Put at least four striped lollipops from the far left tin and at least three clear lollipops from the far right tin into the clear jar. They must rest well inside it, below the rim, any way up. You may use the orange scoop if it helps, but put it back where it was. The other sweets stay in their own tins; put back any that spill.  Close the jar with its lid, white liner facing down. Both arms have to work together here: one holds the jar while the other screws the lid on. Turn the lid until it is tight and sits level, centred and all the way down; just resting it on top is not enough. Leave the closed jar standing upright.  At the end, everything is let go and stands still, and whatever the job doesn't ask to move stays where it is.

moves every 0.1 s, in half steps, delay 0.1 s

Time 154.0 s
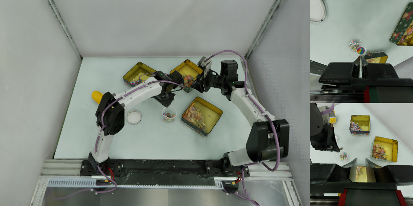C560 R543685390425542551557502582028 L514710370495596529563481575003

L513538490494490501498
L504548500493490505498
L500558500491492509498
L498564498489494511498
L498556498489494509498
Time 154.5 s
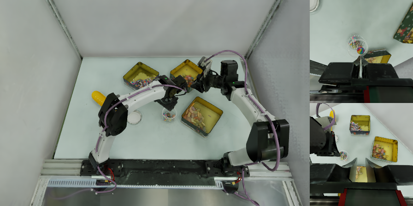C560 R543685390425542551557502582028 L516713368495596527562482576003

L498548498491494507498
L500538500493494507498
L500536500495494507498
L498540500493494507498
L498538500493494507498
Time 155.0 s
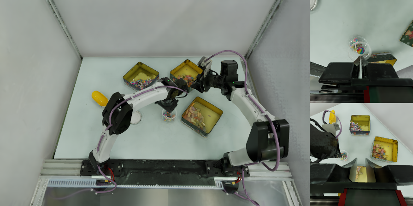C560 R543685390425542551557502582028 L515720368491597523563487577003

L500536502495494507498
L500530502495494505498
L502524502497494504498
L502516504498494502498
L502514504498494502498
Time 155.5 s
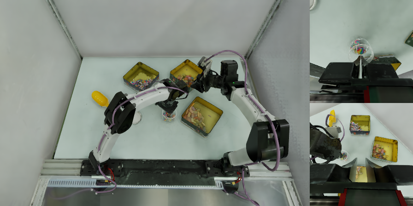C560 R543685390425542551557502582028 L515722367489597522563490577003

L502514504498494502498
L502514504498494502498
L502512504
L500506502
hold
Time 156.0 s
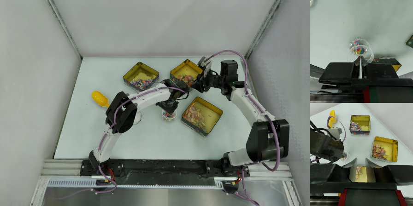C560 R543685390425542551557502582028 L516725368488597521561491579003

hold
L498498498
L498498498
L496498499
L496498499
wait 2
L498498500500500500524
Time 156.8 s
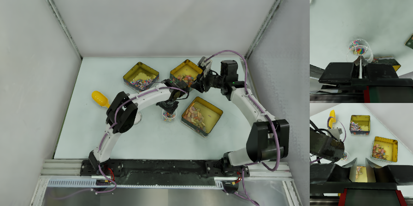C560 R543685390425542551557502582028 L516724368488597521560491579003

L498498500500500500524
L498498500500500500521
hold
hold
hold
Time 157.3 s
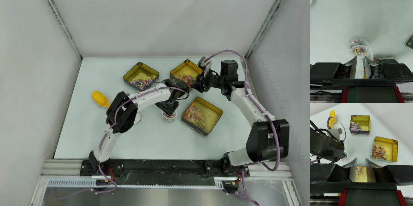C560 R543685390425542551557502582028 L516724368488597521560491579025

hold
L500468500505500493500
L500438500510500487500
L490408499514510484500
L479386497518518480500
L465410496517532488500
L451446496512544497500
L449488496509552505500
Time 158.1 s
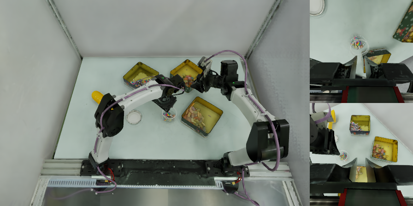C560 R543685390425542551557502582028 L512708367497596529564480574025

L449512498505558509500
L453516498505560509500
L458508499507562507500
L460502501509564505500
L460500501509564505500
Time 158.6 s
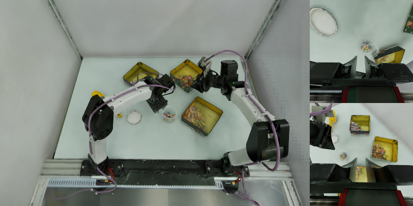C560 R543685390425542551557502582028 L500710366498596529584486552025

L460502501509564505500
L460506501509564507500
L458508499509564507500
L458508501509564507500
L458508501509564507500
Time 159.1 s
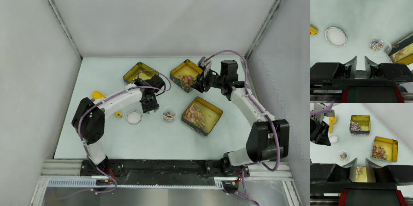C560 R543685390425542551557502582028 L489712364503595530598492518025

L458506503509564507500
L460510503509564507500
L458514503509564507500
L462524505509560505500
L470530506508554503500
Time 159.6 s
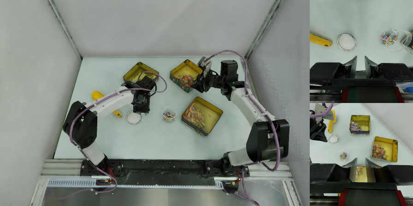C560 R543685390425542551557502582028 L479714363505595529599498488025

L481530508508546501500
L495530511508532497500
L505526511507522495500
L512522513507514493500
L514522512507510493500
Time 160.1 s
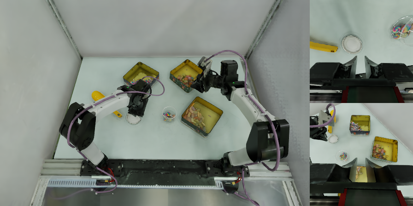C560 R543685390425542551557502582028 L474719362507596528595502469025

L514522512507508493500
L511526509505506493500
L511528509503506494500
L511524509503504494500
L511520509503504496500
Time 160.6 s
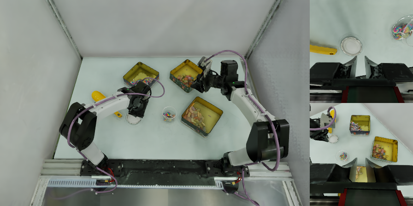C560 R543685390425542551557502582028 L474722363509595530594502467025

L509518507503504496500
L509518505
L506518503
L509514505
L507512505
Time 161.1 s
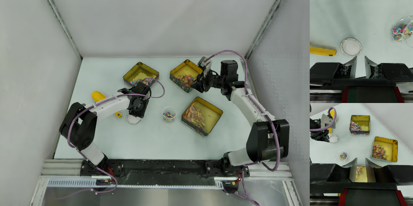C560 R543685390425542551557502582028 L474722363510595531594501467025

L506508503
L504506501
L502504500
hold
hold
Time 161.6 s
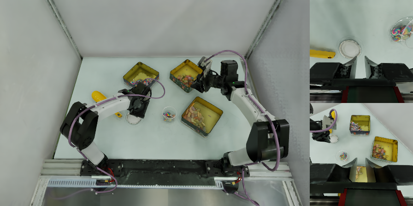C560 R543685390425542551557502582028 L475724364511594532594500466025

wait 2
L498506500496500502500
L498512500
L498516502495500505500
L499516504494498503500
L501514506494498503500
L501510510
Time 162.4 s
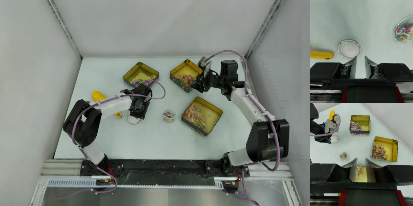C560 R543685390425542551557502582028 L475727363509596528594501465025

L503508512496498502500
L506506515
L508504517498498502500
L508504517
L510502519500498500500
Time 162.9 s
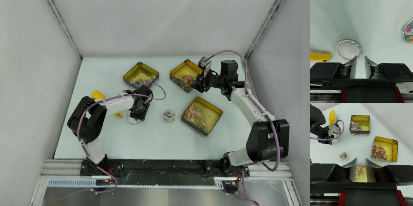C560 R543685390425542551557502582028 L474732362506597523594503466025

L508502517500498500500
L508502519500498500500
L510502519500498500500
L510502519500498500500
L510504519500498500500
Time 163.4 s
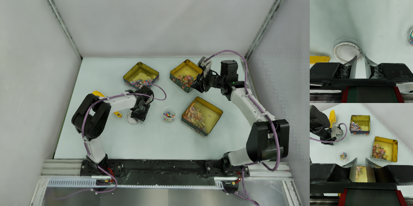C560 R543685390425542551557502582028 L474735362503598520594504466026

L500500500500500500500
hold
hold
hold
R498498496500498502540 L500498500500500500474
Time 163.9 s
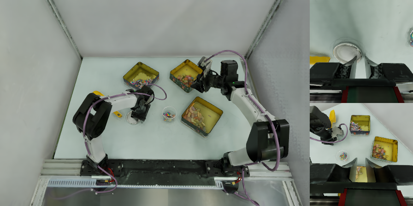C560 R543685390425542551557502582028 L474735363503598519594504466026

R495496491500496504540 L500498500500500500474
R490494485503494506540 L504498498500500498483
R487494479503490510521 L504500498
R482492472505488511517 L504500498
R480488466506486513508 L503500496
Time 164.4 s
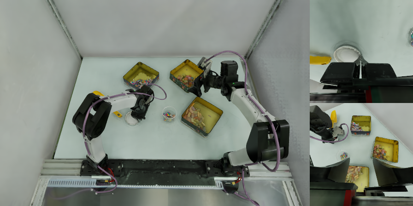C560 R542685388423540549555502584086 L473735363502598520594505465001

R478484467506484515500 L511472495507502493500
R478482467506484517500 L519442492516506486500
R483486474506486513500 L519440492516504486500
R482490472504488514500 L530418498519504475500
R480488472504488514500 L539410503518502469500
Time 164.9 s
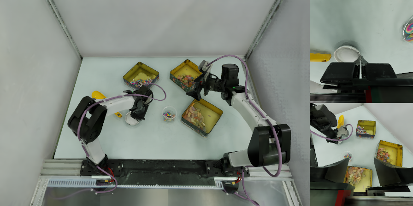C560 R539683384417534545549503587087 L475729362509596525593501463001

R483490474504488514500 L532422500514502470500
R482488470504486514500 L538426499507498463500
R480486468504486516500 L542432501498496456500
R477486463504484516500 L549438502492494451500
R477486463506482515500 L551438508487492445500
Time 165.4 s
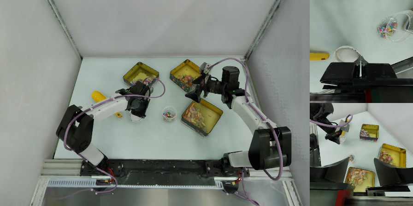C560 R537682380413527541544504590087 L482719361529592527591482462001

R477484463506482517500 L556432513489492441500
R475486463506482517500 L563424516490492439500
R475488459504482518500 L567418518490494437500
R475484459504482516500 L567414518490494435500
R473482459506480515500 L567412518490494435500
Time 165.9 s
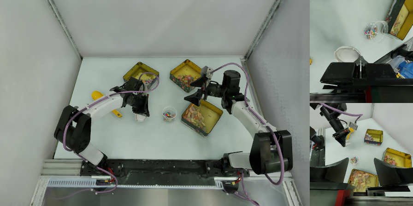C560 R535681376409519536537504593087 L488713361551583520584455471001

R471484459506480515500 L565410518490494435500
R471488459504480516500 L565412516490494435500
R468490458504480516500 L562416512488494435500
R466488458504480516500 L558420511488494435500
R465486460506480517500 L556418511488494435500
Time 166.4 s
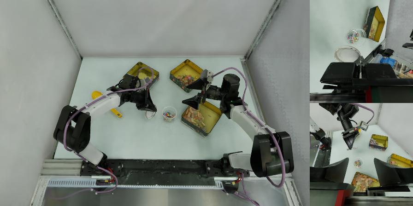C560 R531679370404511527528503596087 L498704363576563516566427480001

R457486463506482515500 L556414513488494435500
R452488468506484515500 L556412515488496433500
R447494480503488510500 L555410517490496433500
R451502492499494508500 L551416518490496437500
R466510502497500504500 L540430515494498450500
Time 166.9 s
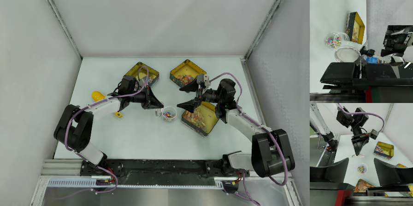C560 R522676364401502516516500599087 L506695364592536516538408492001

R475510507494504503500 L536432512496498456500
R479510511494506501500 L532434510499500462500
R481512510494506501500 L529442506497500464500
R481512510494504501500 L527452503498500470500
R485508512496504500500 L520458501499500474500
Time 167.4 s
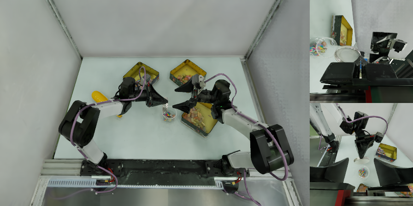C560 R518677364401501515515500599087 L511689367597517518517401499001

R485506510496504500500 L518460502501500476500
R483504510 L519460504501500476500
R481502510 L519462504499500478500
R483502512 L516468502500500482500
R488498514 L512470500502498486500
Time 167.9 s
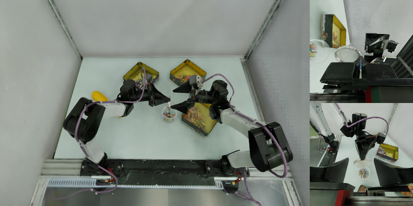C560 R516679364401501515515501599087 L514685367598505517505400503001

R492496513 L508476501505498489500
R493494511 L506482503503498494500
R493494511 L505486505503498496500
R493494511 L505488505
R493494509 L505490505
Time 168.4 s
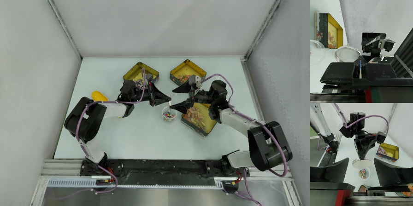C560 R515679364401501515515502599087 L515683367599502517502400502001

R495494507 L505490505
R497494504 L503492506
R498496502 L503494506
L501494506
L500494504
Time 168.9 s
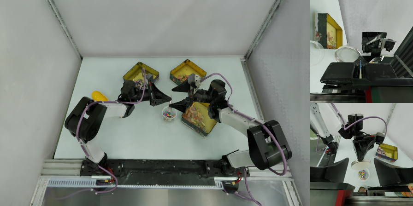C560 R515678365401501517517502599087 L515683367599501517501400502001

L500494504
L500492504
L500494502
hold
hold
hold
